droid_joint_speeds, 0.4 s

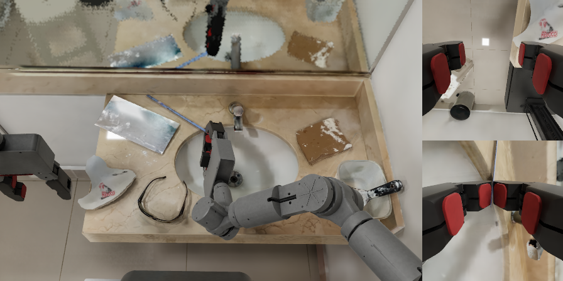R joints -24 116 126 54 -160 64 57, 660 -23 -1, 88 11 -47, 48 -21 85, 3. L joints -148 -61 127 -112 -72 132 -66, 384 436 130, 0 1 -100, 0 -100 -1, 106. Camera -12 -25 1155, 48 0 -88, 1 -100 1

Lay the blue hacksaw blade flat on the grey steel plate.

[0.00, 0.00, 0.01, -0.01, 0.00, -0.01, -0.01, 1.00, 0.00, 0.00, 0.00, 0.00, 0.00, 0.00, 0.00, 0.00]
